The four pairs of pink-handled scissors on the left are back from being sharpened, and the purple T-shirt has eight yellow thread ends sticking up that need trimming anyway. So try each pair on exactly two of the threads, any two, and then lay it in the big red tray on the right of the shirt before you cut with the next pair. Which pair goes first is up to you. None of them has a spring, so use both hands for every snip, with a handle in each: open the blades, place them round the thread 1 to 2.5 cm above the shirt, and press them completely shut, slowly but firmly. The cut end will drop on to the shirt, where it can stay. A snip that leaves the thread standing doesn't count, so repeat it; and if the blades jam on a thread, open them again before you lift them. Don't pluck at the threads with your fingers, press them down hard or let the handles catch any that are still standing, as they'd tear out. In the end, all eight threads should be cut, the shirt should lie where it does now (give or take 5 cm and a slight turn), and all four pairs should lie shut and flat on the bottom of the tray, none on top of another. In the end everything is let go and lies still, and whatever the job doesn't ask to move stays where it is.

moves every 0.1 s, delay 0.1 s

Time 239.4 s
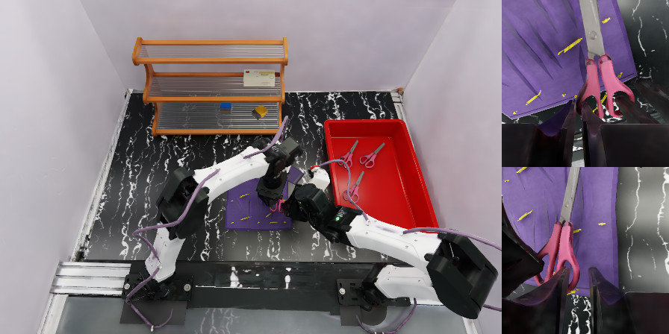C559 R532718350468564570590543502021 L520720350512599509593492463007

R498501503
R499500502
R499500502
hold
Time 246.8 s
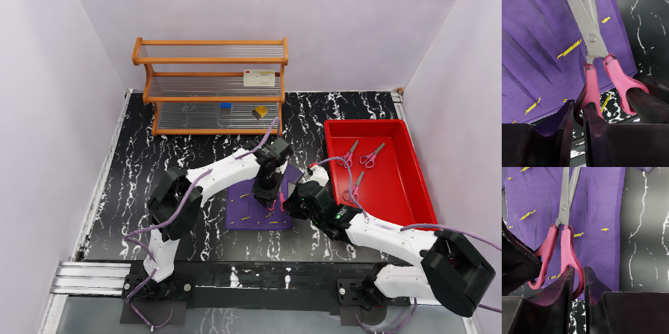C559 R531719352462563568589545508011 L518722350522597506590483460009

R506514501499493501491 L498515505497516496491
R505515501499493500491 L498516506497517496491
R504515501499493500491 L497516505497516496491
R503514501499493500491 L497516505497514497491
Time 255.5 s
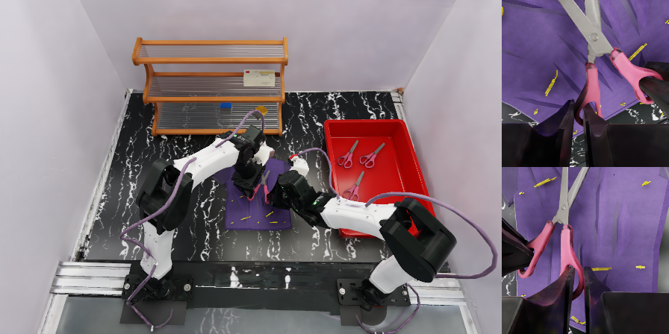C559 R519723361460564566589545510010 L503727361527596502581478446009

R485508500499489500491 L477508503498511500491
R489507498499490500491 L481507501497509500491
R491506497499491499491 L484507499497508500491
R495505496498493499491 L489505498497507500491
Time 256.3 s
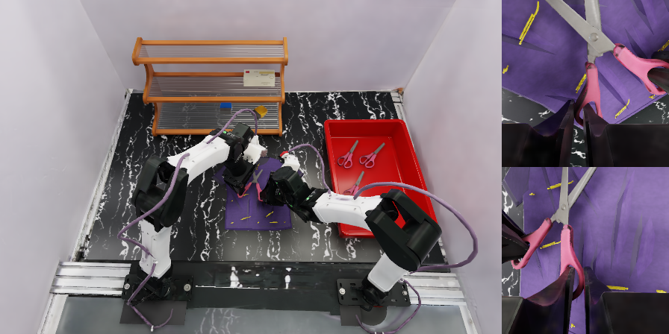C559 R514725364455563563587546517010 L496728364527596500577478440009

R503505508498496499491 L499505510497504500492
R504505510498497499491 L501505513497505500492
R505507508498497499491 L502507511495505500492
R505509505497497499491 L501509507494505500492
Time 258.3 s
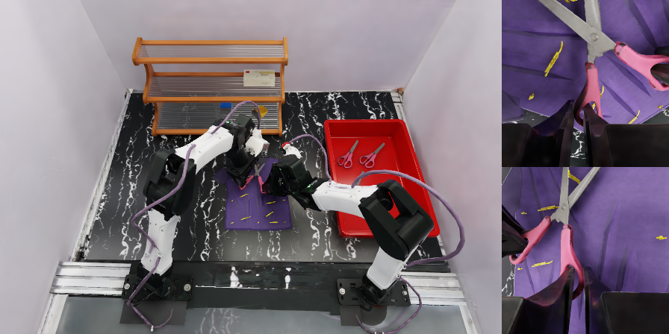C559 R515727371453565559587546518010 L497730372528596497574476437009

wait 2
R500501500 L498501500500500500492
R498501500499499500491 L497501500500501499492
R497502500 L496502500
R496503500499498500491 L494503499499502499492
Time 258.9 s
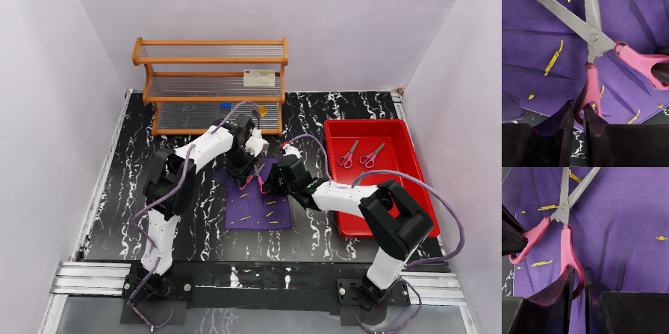C559 R515727371452565559587546519010 L497730372528596496574476437009

R496502500 L495502500
R497501501 L496501501
R498501501 L498501500
hold
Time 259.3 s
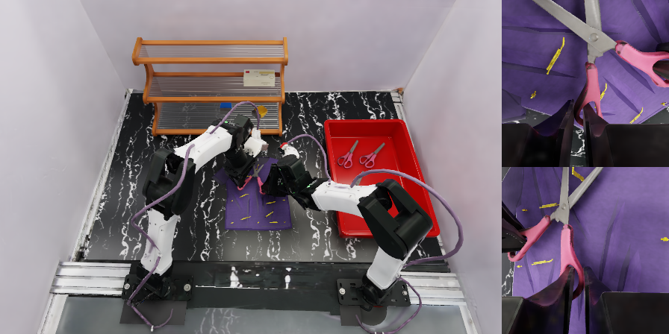C559 R515727371451565558586546521010 L496730371528596495573475436009

hold
hold
hold
hold
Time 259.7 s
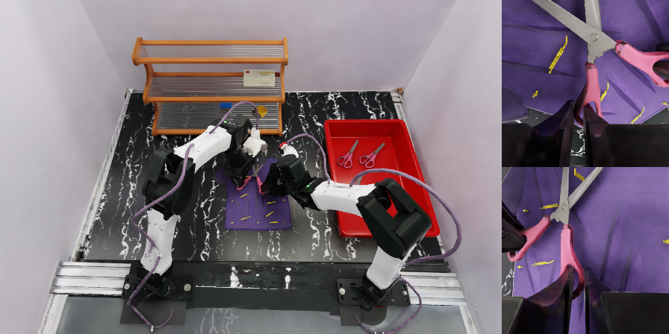C559 R514727371451565558586546521010 L496730372528596495573475436009

hold
hold
hold
hold
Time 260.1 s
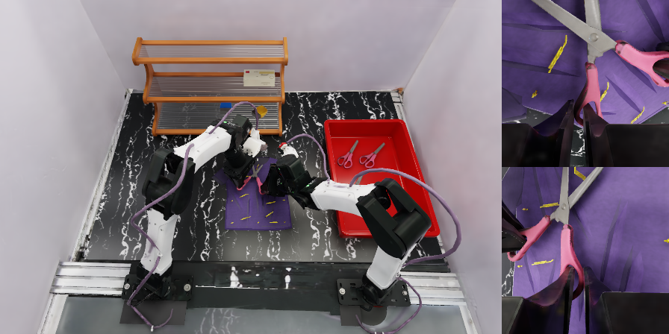C559 R514727371451565557586546521010 L495731371528596495573475436009

R499500500500503500491 L501500500501498500492
R498500500500505500491 L501500500501496501492
R496500500500508500491 L502499499501492501492
R495498501501511500491 L503498499502489502492
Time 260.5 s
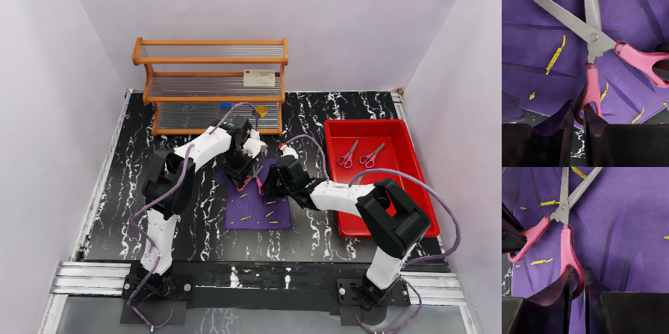C559 R514728370452566557587546519010 L496731371529596494573474437009

R494497501501513499491 L505496499502486502492
R494494502502514500491 L505493499503485503492
R493492504502515500491 L505491501504484503492
R493492504503515500491 L505491501505484504492
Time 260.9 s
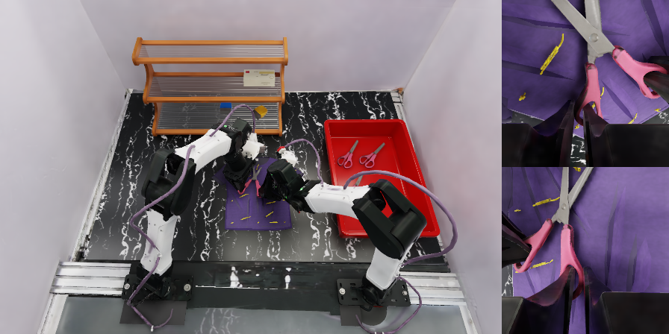C559 R513729369460568561589544510010 L496733369529596494579473445009

R494493504503515500491 L505491502506483504492
R495493504503516500491 L506492502506483504492
R495493504502516500491 L506492502505483504492
R495493505502516500491 L507492503505484504492
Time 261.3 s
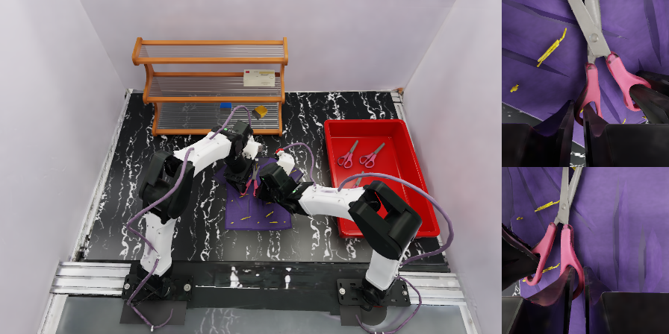C559 R511729369468569565591542499010 L497732368527596498586475456009

R496493505502513500491 L506492504505487504492
R496494505503509501491 L506493504505490504492
R498494504503506501491 L504493504505494503492
R498494504503504501491 L502493504506496503492
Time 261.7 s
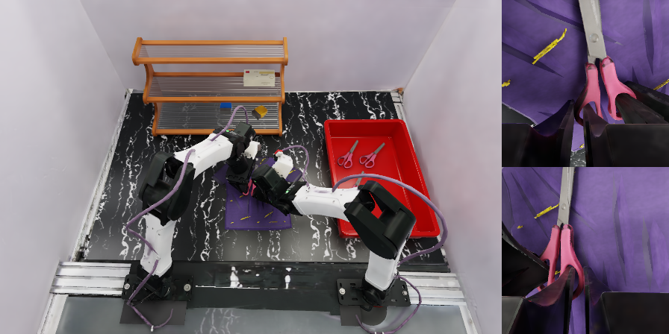C559 R510729369476570568591541490010 L499732367526597501591476465009

R498493504503503501491 L501493504505497502492
R498493504503502501491 L501493504505498502492
R498493505503502501491 L501493504505498502492
R498493505503502501491 L501493504505499502492
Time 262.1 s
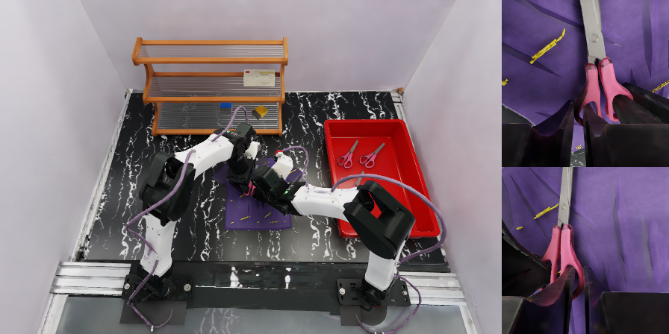C559 R510729369477569568591541489010 L499732367525597502592477467009

R498494504503502501491 L500494504504500502492
R499496503 L500496503503501501491
R500498501 L501498501
R500498501 L502498501
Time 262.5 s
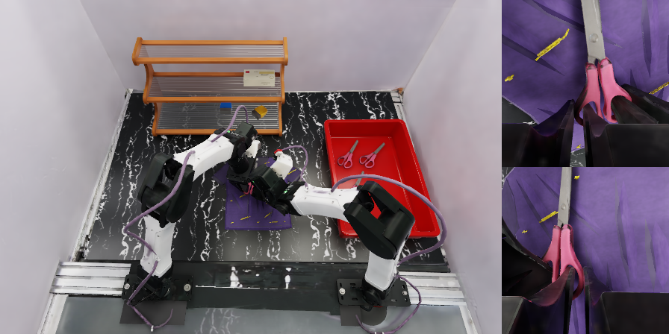C559 R509728370478568570590541489010 L499731368523597506592480467009

L502498501
L502499500
L502499500
hold
L500499501500500499514
R501499500 L499499501500499499506
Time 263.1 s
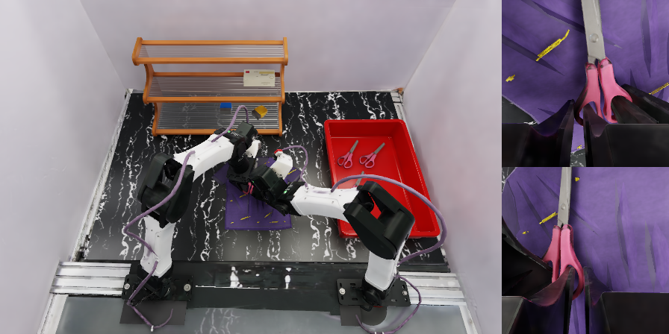C559 R509728370478568570590541488010 L499731368523597506592481467009

L498499501500499500505
L498500499
L497502498
L497504497
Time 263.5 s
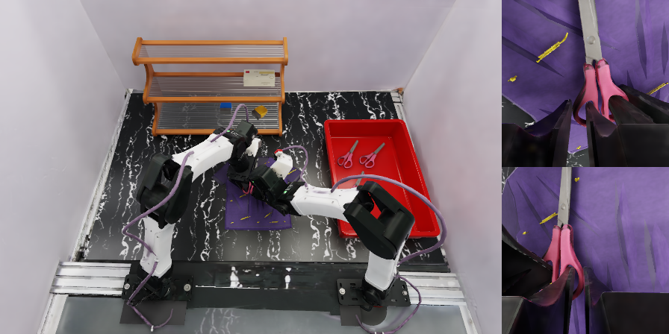C559 R509728370478568570590541488010 L500730369524597509592480467015

L497504497
L497504497
L497504497
L497504497
R499498501 L497504497
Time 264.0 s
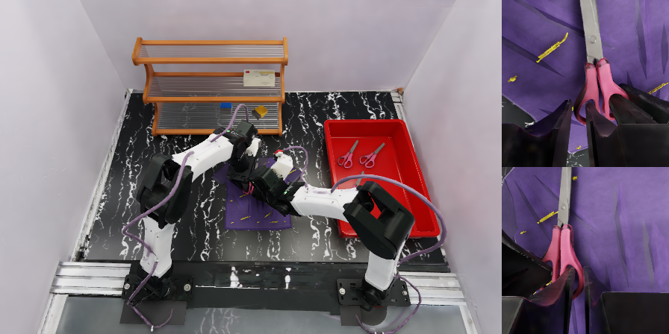C559 R509728370479568570590541488010 L500730369524597509592480467015

R499498501 L497504497
R499498501 L498503497
L498503497
L499503498
L499503499
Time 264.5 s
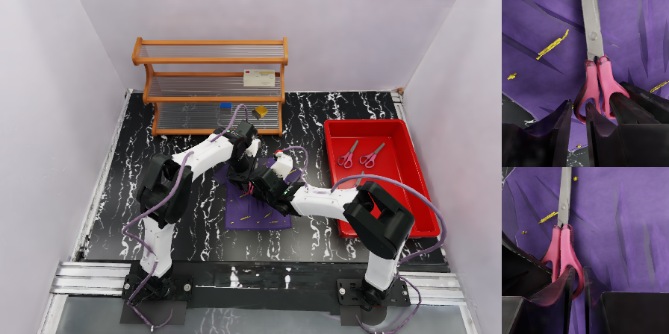C559 R509728370478568570590541488010 L499730369523597508592481467015

L500503499
L500503499
L500503499
L500503500
L500503500
L500503500
L500502500
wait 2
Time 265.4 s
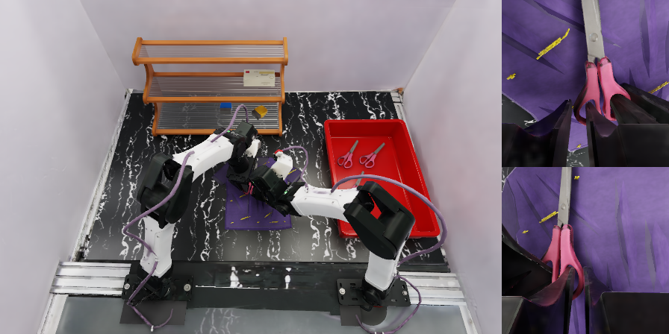C559 R509728369478568570590542488010 L499730368523597507593481467015

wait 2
L500499500
L499497500
L499493501502500498500
L499489502503500498500
L499480502505500496500
L498471504507499495500
L495462505507499495500
L492454508507499495500
R498496495 L486451507506500497500
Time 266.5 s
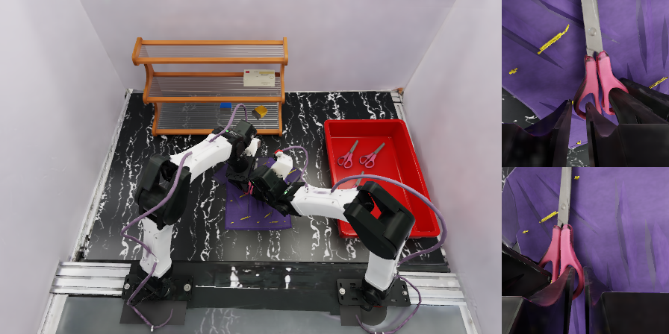C559 R509728369478568570590542488010 L499728368524597509592480467015

R496493490 L483450506506500498500
R497485485 L477451501507501499500
R498479480 L472452495509501500500
R508471485500503498491 L469457492510501501507
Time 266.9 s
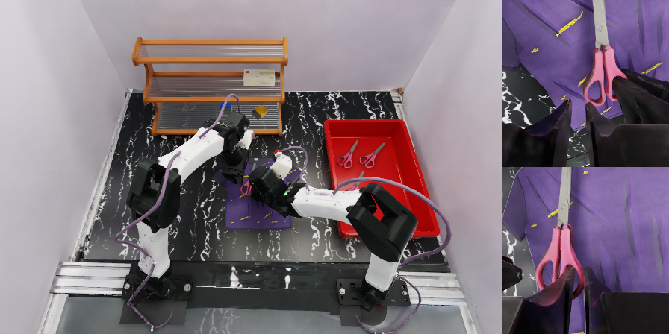C559 R507725367475567570589544490010 L494718370524596511593480469015

R518465492500505497491 L466463490511501502507
R521471499500506497491 L471475490508501503506
R527473500500507496491 L473483491507501504500
R533477501499507495491 L475486493507501504500
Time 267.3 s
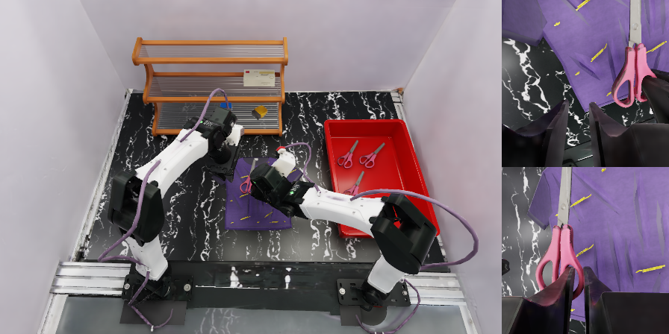C559 R508712364474565571588547490010 L487709367524595518593483468021

R539478502498508494491 L474486492507501504500
R545479503499509494491 L474483493508501503507
R549482502499509495491 L474480494509501502507
R553488501499508494491 L475482493509501503505
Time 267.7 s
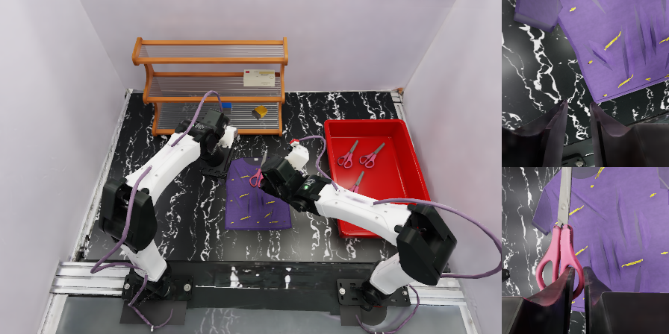C559 R517703364477565573587547485010 L481707365521596520594486468025

R542500499498506494491 L481486495507501502500
R545512496496505492492 L482487495507501503500
R546522494495504491491 L481488495507501503500
R554525494494505491491 L479488494507501503500
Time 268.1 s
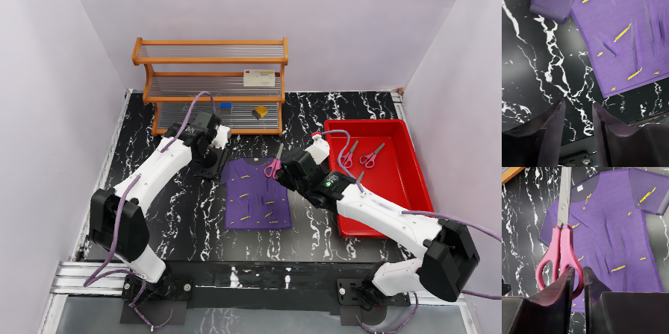C559 R528695366482562577584550480010 L477705363520595524594489467028

R543521495495504492492 L482487496507501502500
R540517495496503494491 L483486497507501502505
R539518494496502494492 L483488496506501503505
R547522493495502494492 L481489494506500503500
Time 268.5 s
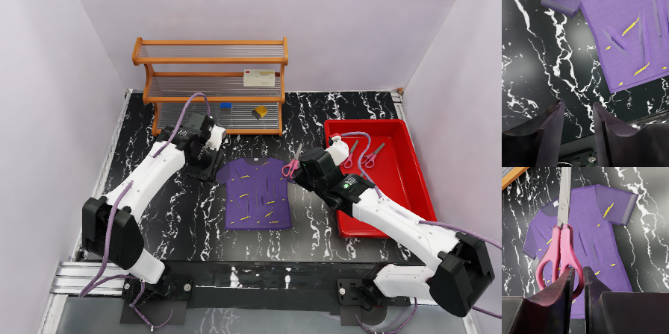C559 R541695366488562577584548474010 L473703361519594527594491466031

R539519495495502494492 L483490495506500503500
R537517495495501495492 L483489495506500502500
R536519494495501495492 L484489496506501502500
R545523493494501495492 L482490495506501503500
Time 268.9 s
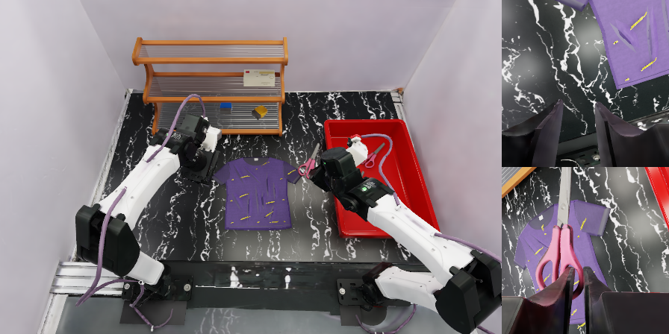C559 R552695366492561579582548471010 L470701360518594530594492467033

R536521493494501495492 L485491496505501503500
R534519494494500496492 L486491496505501503500
R533519494494500496492 L486491496505500502500
R542522493493501496492 L484491496505500502500
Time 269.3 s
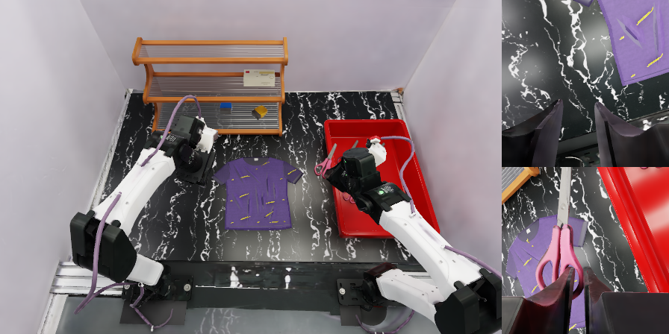C559 R565695366497561579581548466010 L467700359517593532594494466033

R534521493494501496492 L486492496505500502500
R531520493494499497492 L487491497505501502506
R532521493493499497492 L488492497505501503506
R541521494493500497492 L487493496505501503500
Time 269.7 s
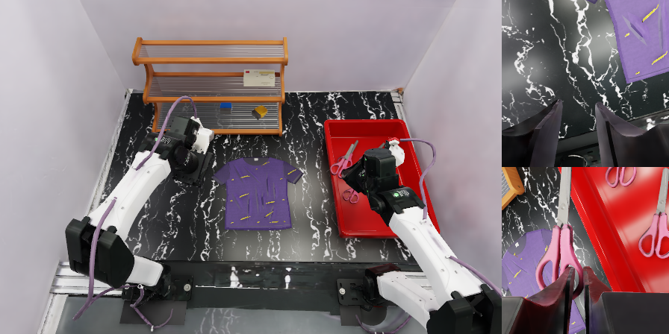C559 R577695365502561579579548462010 L464699358516593533594495467036

R532520494494500497492 L488493497505500503500
R528520493494498498492 L488493497505500502500
R529521494494498499492 L488492498505500502500
R538520495494499499492 L488493497505500502500
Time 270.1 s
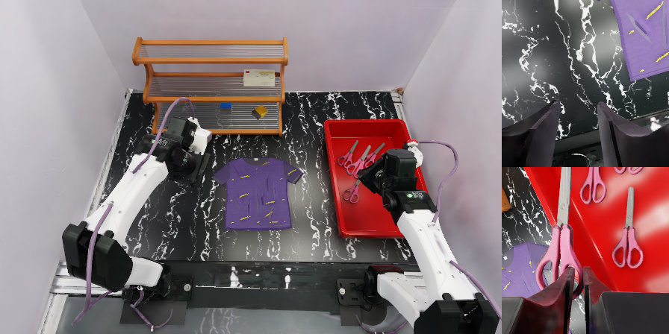C559 R589696365506561579578546458010 L463698357516593535594497467038

R530519496495500499492 L490493498504500502500
R525524497495498500492 L491494497504501502500
R525530499495497500492 L490494498504501502500
R534535499495499501492 L490494498504500502500
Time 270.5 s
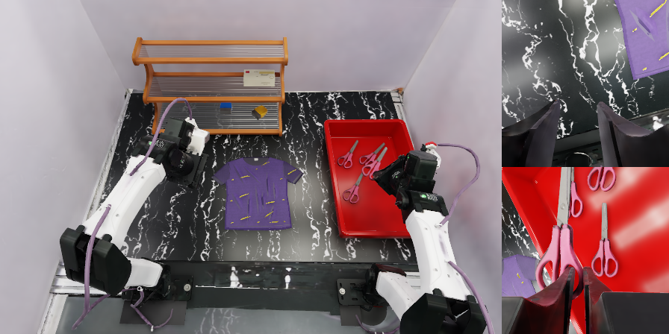C559 R600696364511562578576546454010 L461697357515592535594497467038

R535544500496500500492 L491494498504500502500
R526549502497498500492 L492494499504500502500
R518551503498496500492 L493495499504500502500
R512551504499496500492 L493496499504500502500
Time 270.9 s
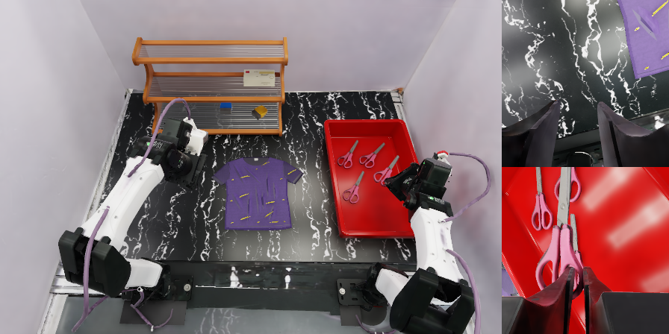C559 R612706363514564575573545448010 L460697356515592536594498467038

R509545504501496500492 L494495499504500501500
R505540504502496500492 L495495500503501501500
R503528504502497500492 L497496502
R502524504501497499492 L499499502
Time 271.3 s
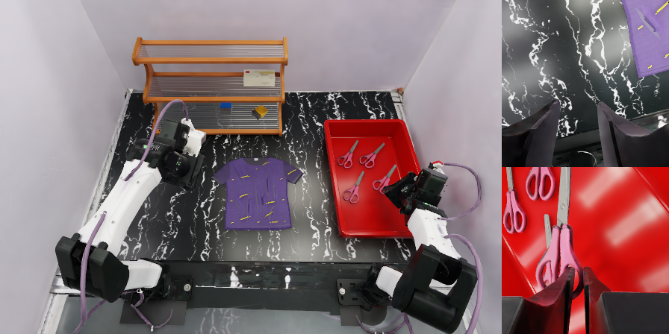C559 R614719362513565574573545448010 L459696356514591538594500467038

R501522503501497499492 L500500502
R500526501 L501500502
R499528498498497501492 L501500502
R498525497498498501492 L501500502
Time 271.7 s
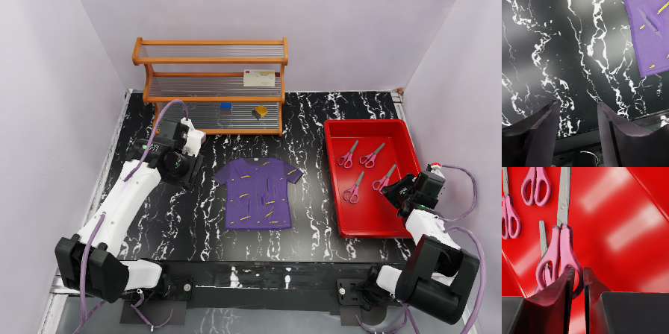C559 R615722364514563576574545449010 L459696356514591539594500466038

R499522497 L501500502
R499522497
R498524496498498501492
R498524495497498501492 L501500502
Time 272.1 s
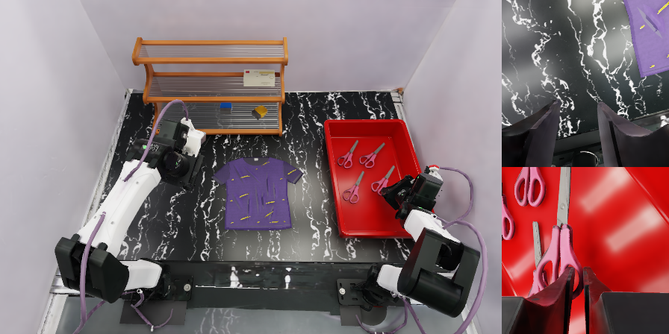C559 R616725365514563577574545450010 L459696356514591538594500466038

R498520494497498501492
R498516495497498501492
R498515495498498501492 L501499501
R497515494497498501492 L501498501
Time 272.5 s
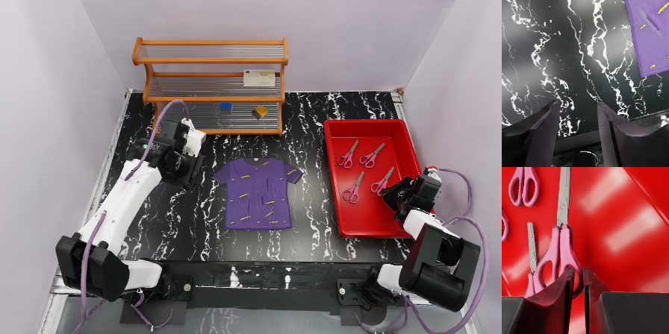C559 R616726365514562577574545450010 L459696356513592538594500466038

R497516494497498502492 L501498501
R496515493496498502492 L501498501
R497509496 L500498501
R498503499
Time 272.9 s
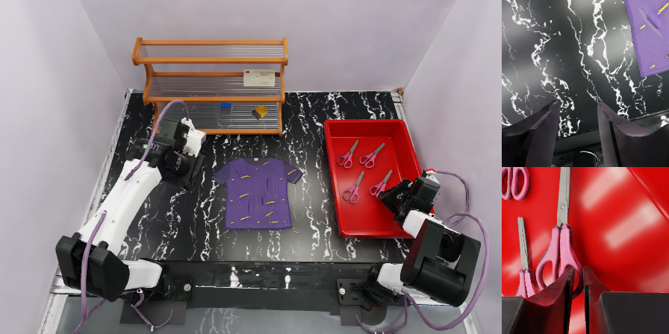C559 R616730363513565575574545449010 L459696356513591538594500466038

hold
hold
hold
hold
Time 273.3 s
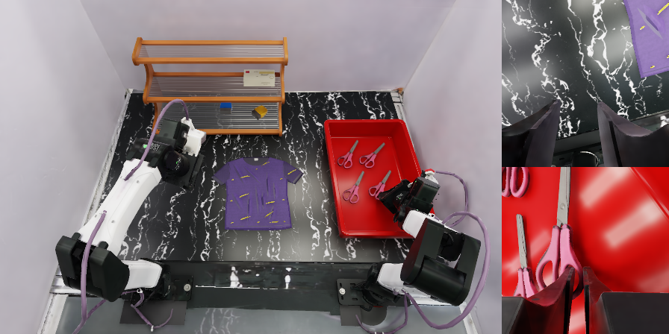C559 R615730363512565575574545450010 L459696356514591538594500466038

R500500500500500500514
R500500500500500500509
R500499500500500500508
hold
R501496497
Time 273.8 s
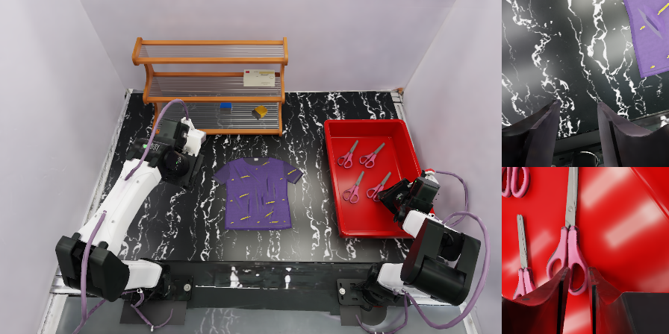C559 R615730363512564576574545450019 L459696356513591538594500466038

R502493496
R505484492
R508475489
R507462490499498498500
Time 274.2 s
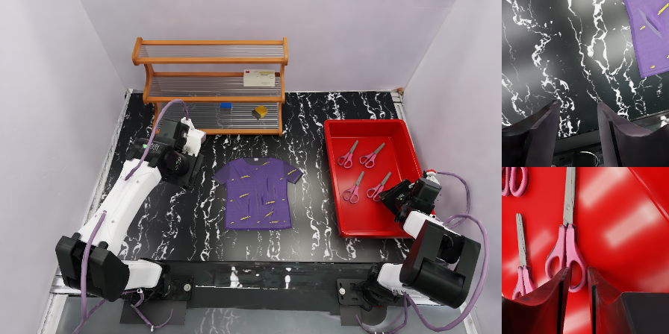C559 R616729362512565575574545450019 L459696356513591538594500466038

R505452494498496497500
R494443502495490494508
R485441506491486492508
R477443508488484491513
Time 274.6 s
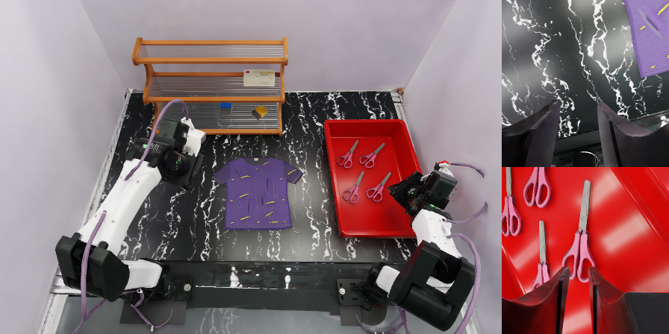C559 R619714363512563577578542453023 L459696356513591538594500466038

R473446507486483489507
R478455502485486489510
R483463499484488489505
R487474495484491491507
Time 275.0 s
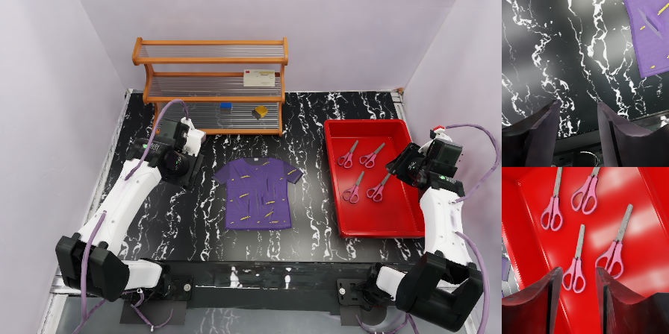C559 R611693370505565576590531468035 L459696356513591538594500466038

R489478494485493492500
R494488491489496494500
R498495490491499496500
R501501489494501497500
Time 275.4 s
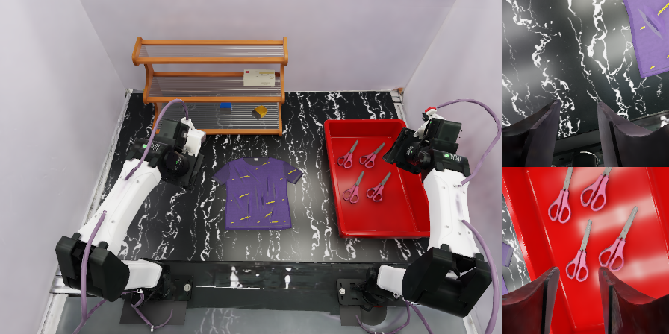C559 R607686372502571570594523474040 L459696356514591538594500466038

R501500491495501498500
R501498495497501498500
R501497496498501498500
R501496497
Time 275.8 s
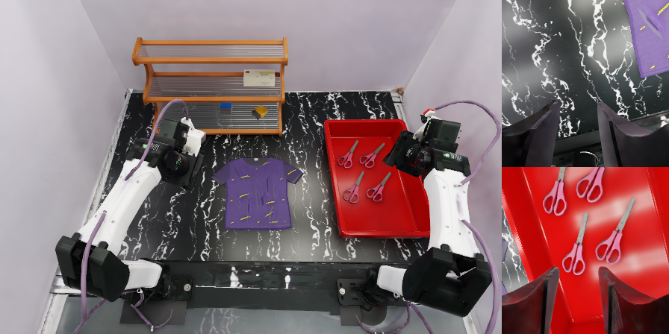C559 R607687370503574567594521473040 L459696356514591538594500466038

R501496499
R501497500
R500498500
hold
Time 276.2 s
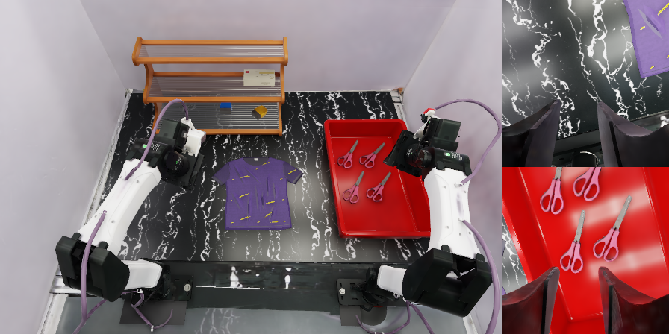C559 R608687370505574567594519472040 L459696356514591538594500466038

hold
hold
hold
hold
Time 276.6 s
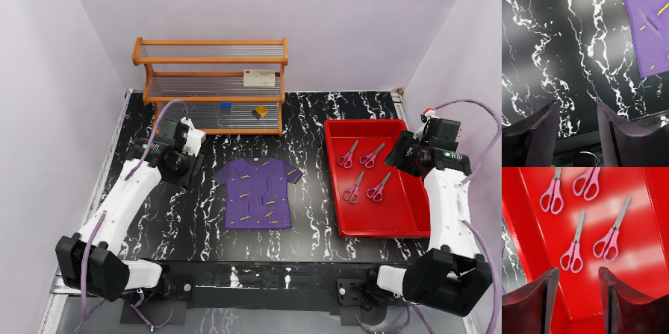C559 R608687370505575566594519472040 L459696356514591538594500466038

hold
hold
hold
hold
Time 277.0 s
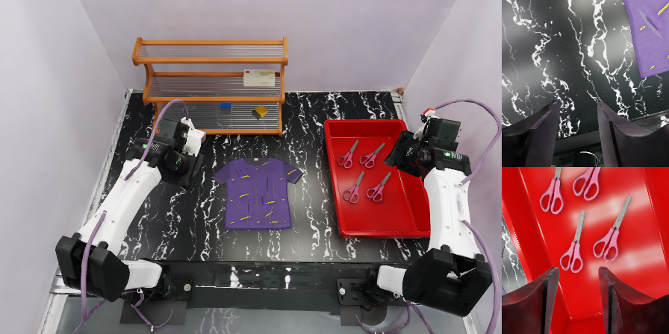C559 R608687370505575566594519472040 L459696356514591538594500466038

hold
hold
hold
hold
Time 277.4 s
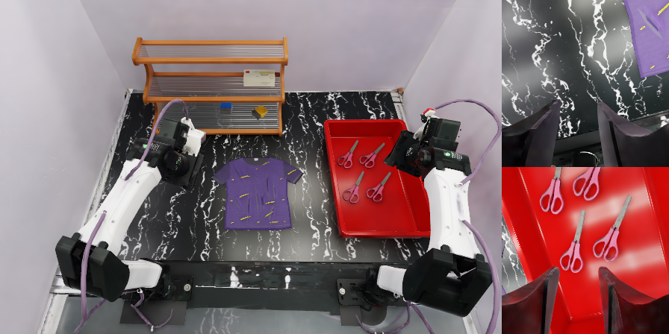C559 R608687370505575566594519472040 L459696356514591538594500466038

done
